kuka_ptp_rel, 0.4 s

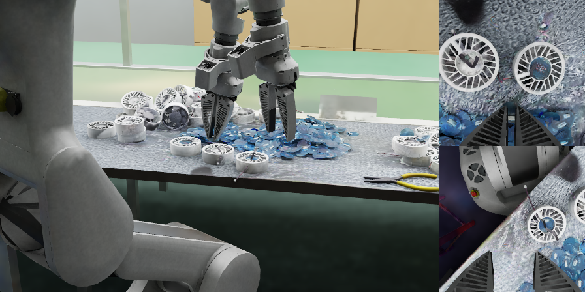R joints 32 -22 -133 -97 8 6 55, 528 -73 107, 17 -5 -99, 29 96 0, 59. L joints -15 13 134 -56 -5 -38 -60, 566 159 35, 1 17 -99, -22 96 16, 10. Camera -469 -793 515, 70 63 -34, 67 -74 0

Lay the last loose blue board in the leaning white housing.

R: GRIP(59.8)
L: PTP_REL {A1 -5.89, A2 5.90, A3 -0.53, A4 -17.31, A5 -1.83, A6 8.24, A7 3.75}
L: GRIP(7.8)
